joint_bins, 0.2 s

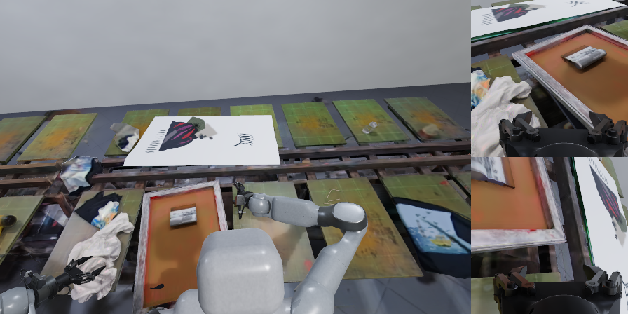R joints 42 45 -86 106 48 -35 -1, 630 -42 143, 68 36 -63, 71 -14 69, 87. L joints 127 -36 -111 -95 -38 22 74, 293 565 183, 68 -41 -60, -52 -86 0, 89. Camera -114 -34 1176, 70 -3 -71, -7 -100 -3

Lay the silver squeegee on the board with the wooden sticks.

124 147 124 133 130 130 147 206 128 128 128 128 128 128 128 255
